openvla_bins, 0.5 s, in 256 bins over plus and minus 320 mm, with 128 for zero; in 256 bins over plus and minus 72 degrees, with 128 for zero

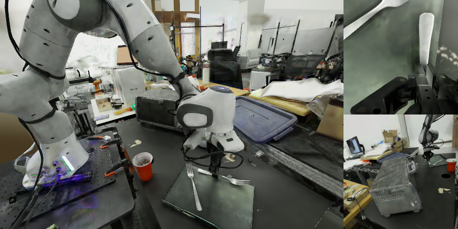R 174 234 563, 8 90 42, 48 -41 78, 10. Camera 485, -8 -90 -42

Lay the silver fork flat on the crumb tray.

128 128 128 128 128 128 0
